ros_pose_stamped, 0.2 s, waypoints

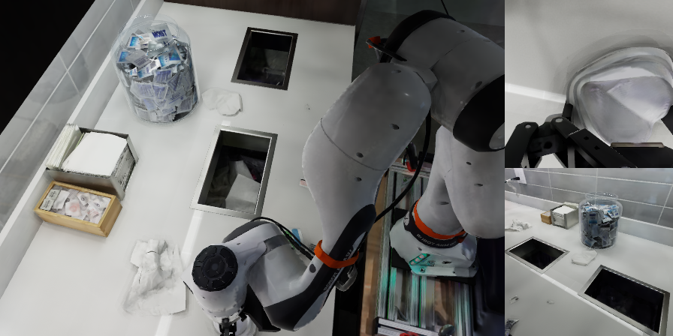R 414 320 3, -2 -1 -100, -27 96 0, 83. Camera 320 493 905, 13 -53 -84, -97 -24 0
pose: {position: {x: 0.4140, y: 0.3199, z: 0.0032}, orientation: {x: 0.138, y: -0.990, z: 0.003, w: 0.011}}
gripper: {position: 0.0827}

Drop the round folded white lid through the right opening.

pose: {position: {x: 0.4069, y: 0.3159, z: 0.0052}, orientation: {x: 0.135, y: -0.991, z: 0.000, w: 0.003}}
gripper: {position: 0.0420}
